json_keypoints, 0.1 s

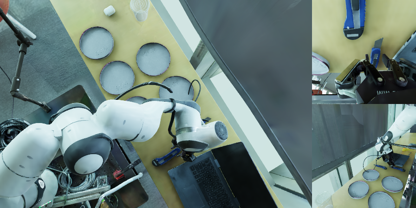R 552 -163 28, -47 -2 -88, 7 -100 -1, 44. Camera 500 -61 1185, 7 12 -99, 87 -49 0
{"arm": {"points": [607.8, -160.1, 134.6, 549.6, -131.2, 28.8, 554.1, -194.8, 28.2]}}

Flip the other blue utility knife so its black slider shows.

{"arm": {"points": [600.7, -144.5, 177.2, 547.2, -115.7, 68.9, 551.7, -179.8, 68.7]}}
